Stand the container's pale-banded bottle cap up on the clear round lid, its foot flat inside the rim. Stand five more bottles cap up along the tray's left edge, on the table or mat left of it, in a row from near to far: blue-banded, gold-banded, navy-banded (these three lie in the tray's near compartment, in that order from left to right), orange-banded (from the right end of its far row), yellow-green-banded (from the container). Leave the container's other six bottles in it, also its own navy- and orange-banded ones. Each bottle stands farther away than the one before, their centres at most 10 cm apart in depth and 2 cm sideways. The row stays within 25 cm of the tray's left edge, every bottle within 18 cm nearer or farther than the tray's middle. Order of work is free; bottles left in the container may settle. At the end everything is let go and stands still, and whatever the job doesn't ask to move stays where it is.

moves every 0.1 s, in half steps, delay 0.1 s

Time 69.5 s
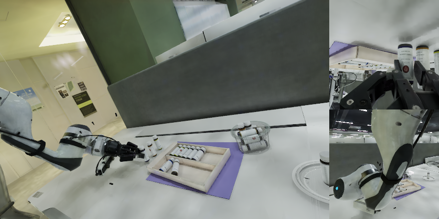C513 R443584418584554496505500600022e374464336

R495520504
R497516503503500503516
R500514503504500502517
R500510503504502502517
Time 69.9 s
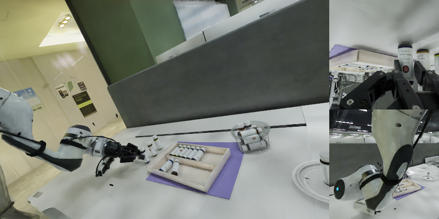C513 R442585417583555496505500600026e375464337

R501508502504502502510
R503500497503502500500
R506494495
R508470494500502497500
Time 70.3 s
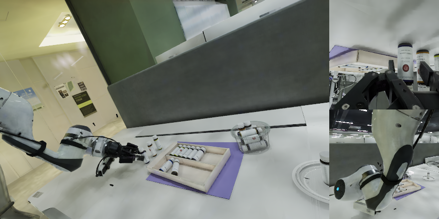C513 R443585417583555496505500600039e375464336

R511444491
R510408490499500498500
R506378485
R507374474489492509500
R510380461484488515500
